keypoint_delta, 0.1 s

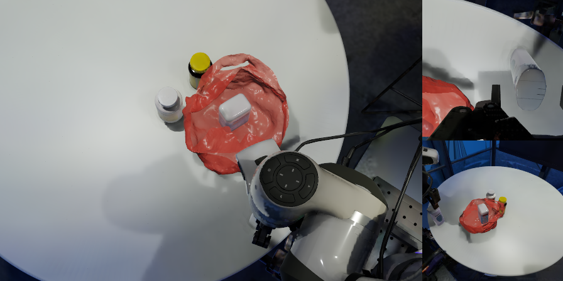R 103 1043 137, 2 100 1, -35 2 -94, 60. Camera 1184, 0 97 25, 100 0 0

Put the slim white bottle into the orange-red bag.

R498499497495501494498499503
